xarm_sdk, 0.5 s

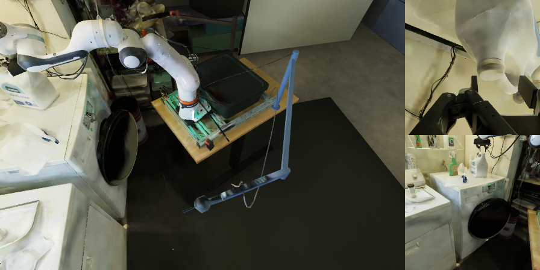R 716 -384 282, 11 -63 -77, 99 17 1, 54. Camera 497 911 965, -33 -50 -80, -83 56 0
arm.set_servo_cartesian([716.5, -384.4, 282.1, 179.3, 40.0, 99.2])
arm.set_gripper_position(519)

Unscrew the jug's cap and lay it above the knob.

arm.set_servo_cartesian([714.4, -396.2, 263.3, 179.5, 39.9, 99.2])
arm.set_gripper_position(521)
